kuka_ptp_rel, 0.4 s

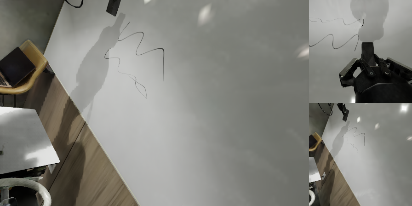R joints -1 -14 32 -113 -45 147 62, 581 316 631, 87 -1 -50, 1 100 0, 46. Camera 138 -455 501, 84 49 -24, 53 -66 53

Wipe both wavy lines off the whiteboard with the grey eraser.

PTP_REL {A1 0.22, A2 0.52, A3 -1.64, A4 -1.84, A5 2.14, A6 1.45, A7 -1.75}
GRIP(5.9)
